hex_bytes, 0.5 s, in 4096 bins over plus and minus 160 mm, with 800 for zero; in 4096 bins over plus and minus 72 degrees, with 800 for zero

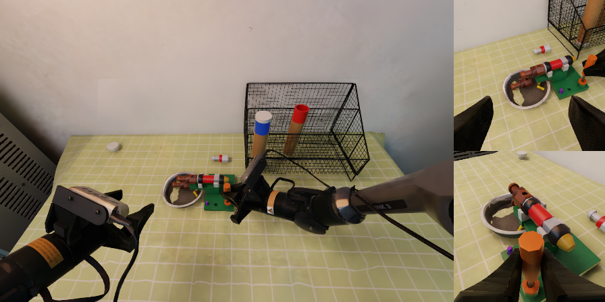R -8 459 280, -76 45 48, 53 0 85, 18. L -193 339 183, 31 49 81, 92 6 -38, 70. Camera 548, -2 73 69, 100 2 0

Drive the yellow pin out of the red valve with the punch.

786803839800800800FFF8008008008008008004C5
